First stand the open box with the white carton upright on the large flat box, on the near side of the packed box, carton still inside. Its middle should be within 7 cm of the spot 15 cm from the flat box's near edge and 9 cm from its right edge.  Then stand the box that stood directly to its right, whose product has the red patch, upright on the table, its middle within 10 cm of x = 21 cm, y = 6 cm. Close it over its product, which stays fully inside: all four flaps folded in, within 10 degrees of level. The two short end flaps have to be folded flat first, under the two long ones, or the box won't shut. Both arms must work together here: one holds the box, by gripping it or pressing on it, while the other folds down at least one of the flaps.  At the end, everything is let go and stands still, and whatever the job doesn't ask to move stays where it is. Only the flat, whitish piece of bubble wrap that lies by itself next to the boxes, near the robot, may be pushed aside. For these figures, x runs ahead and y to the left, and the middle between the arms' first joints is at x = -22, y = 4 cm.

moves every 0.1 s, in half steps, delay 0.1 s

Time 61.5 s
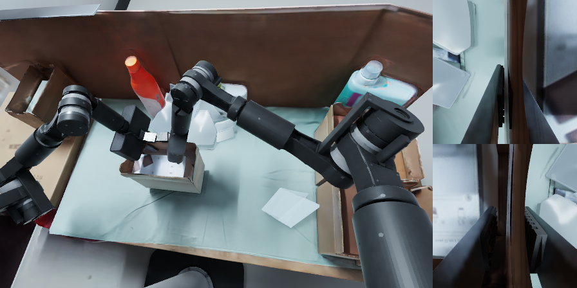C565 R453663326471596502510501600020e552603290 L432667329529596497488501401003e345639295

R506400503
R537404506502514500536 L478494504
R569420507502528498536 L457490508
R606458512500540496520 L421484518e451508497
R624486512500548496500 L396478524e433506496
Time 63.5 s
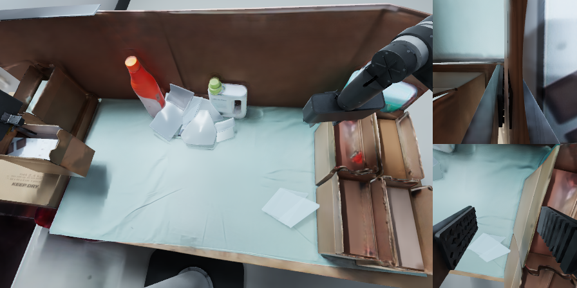C565 R562642333499597523600501500056e617585253 L325656343529596497487501401003e278630277

R562502500500520500500 L359502498
R530500501500510500500 L373502498e463482469
R510500501 L381502497e471484475
L426516499
L458528500500496500498
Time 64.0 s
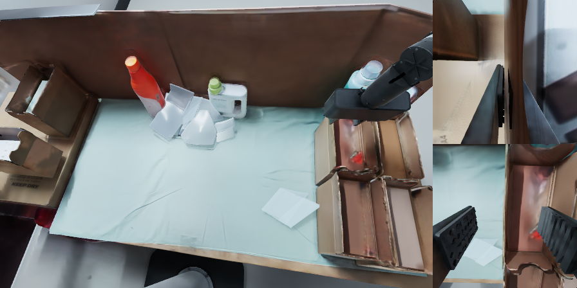C565 R573642333503597523599500488056e620584248 L295656343529596498488501401003e267625269

L484530498
L496526496
L500514498
L500504500
hold
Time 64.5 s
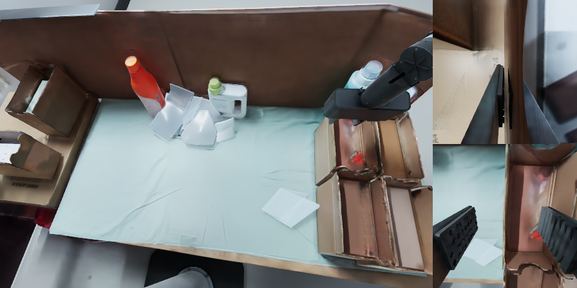C565 R572642333503597523599500488056e620584248 L289662342529596498490501400003e265626266

hold
hold
R497512494502500500460 L500500500500500500518
R497526490504500500460 L500500500500500500518
R499534486504500500474 L500500500500500500508
R498536484504500500493
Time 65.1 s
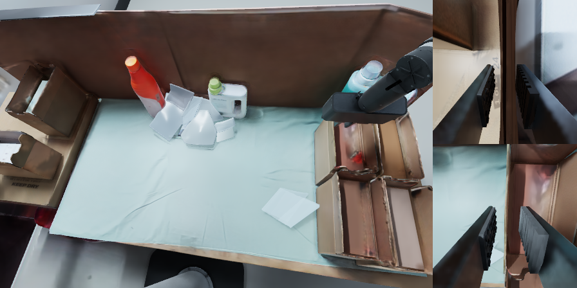C565 R572645332503597525599500487020e621585246 L289662342529596498490501400020e265626266

R497536486504500500500
R499536486504500500500
R501542486 L500480500
R501548490502500500500 L500458500
R503562494 L500428502
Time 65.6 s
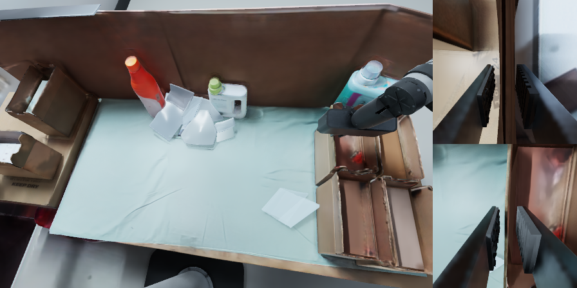C565 R571655330503596529599501487016e623588242 L289660342529596497490500400020e265625267

R505574493 L500408502
R505562493 L498416504
R503544494 L499436506
R502526498 L500468504
R500516498 L498488502
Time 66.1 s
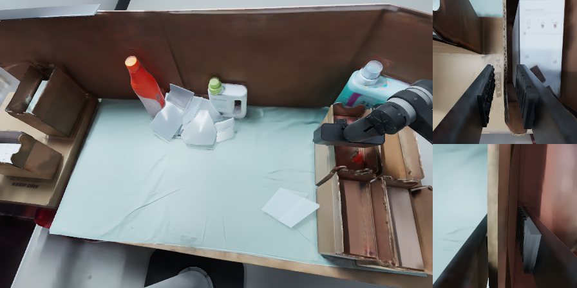C565 R572668329503596529599501487016e623592240 L289642343529596498491501400020e264618272

R500512500e498494504
R500512500e500492504
R502506500500500498485
R500504500500500498485
R501510494
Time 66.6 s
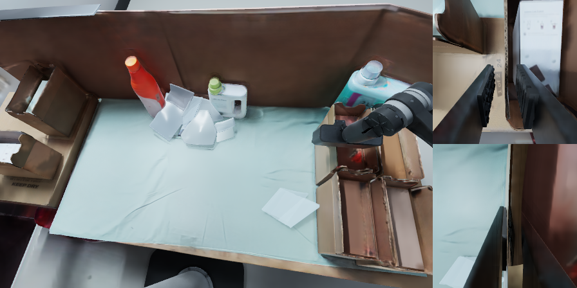C565 R572670329503595530599501487003e623592241 L289641343529596498491501400020e264617272

R500500496
R502502496
R500478498
R498454498
R492446501
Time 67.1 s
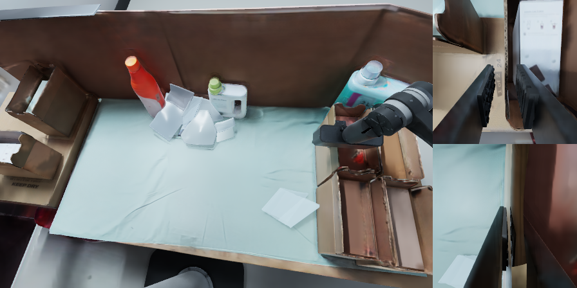C565 R572668328504596528599500486003e623591241 L289641343529596498490501400020e264617272

R486442505
R490464505
R496488504
hold
hold
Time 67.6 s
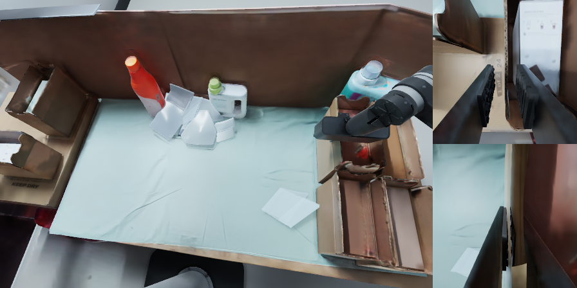C565 R571660329504596529599500486003e623588242 L289641343529596498491501400020e264617272

R478498504 L524500500500500500480
R458498506 L546500502500500500480
R421496514 L583502502500502500495
R395494520 L611502501
R373492516 L629502502
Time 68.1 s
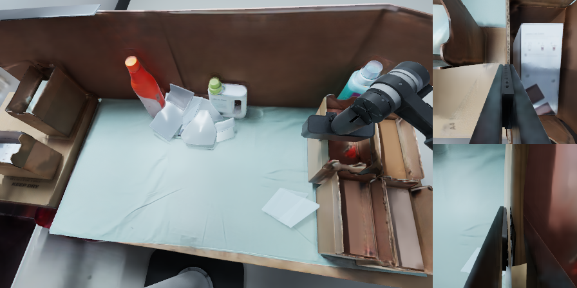C565 R560659330504596528599500485003e618590249 L301641343529596498492500400000e268620275

R364492507 L637502501
R376494486500470502498 L639506499e579540545
R392496468500442502498 L639512499e584540542
R415498452500434500498e497484508 L638532495501504492500
R420500439500430500498e500480504 L632546491499504486500
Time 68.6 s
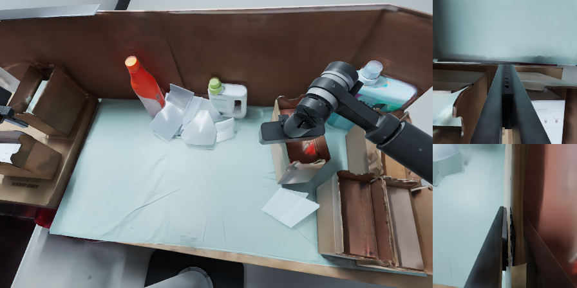C565 R530658327496596528599501513003e607593263 L335644343529596498492500400000e285629284

R427498435502430500498 L625562486496502484500
R427498433500430500498 L623568484498502484500
R426500437500430500498 L624562476499502486500
R424502445500430500498 L624550472497502486500e581558482
R421502451500428500498e471490531 L631534463497502492500e589550489
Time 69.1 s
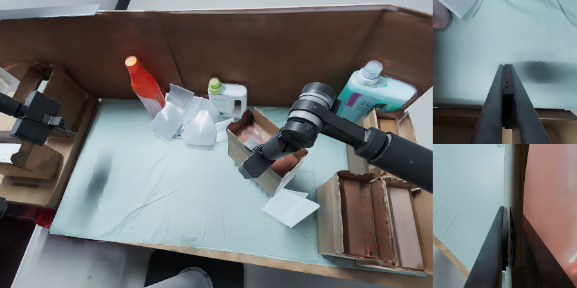C565 R510658310479596520569500572003e605591266 L367659340541591497491501400000e302643283

R420502458500430502498e461488538 L634520455
R406506467500450500498 L632508451
R381508475500468500498 L632500449
R366510491500472500498 L626498452
R364512507500474500498 L620498452
